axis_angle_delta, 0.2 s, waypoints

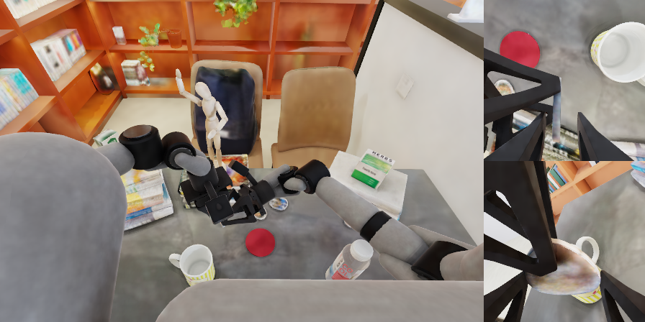R 374 104 156, -49 85 -21, 73 26 -63, 63. L 372 122 187, -14 -17 -98, -44 89 -9, 28. Base. Camera 65 60 675, 69 0 -72, 1 -100 1

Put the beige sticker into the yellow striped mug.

right position: 0.0 0.0 0.0; gripper: 5.9
left position: 0.1 -0.1 0.0; rotation: -0.19 -0.12 0.97 0.3; gripper: 2.0
base: 0.0 0.0 0.0
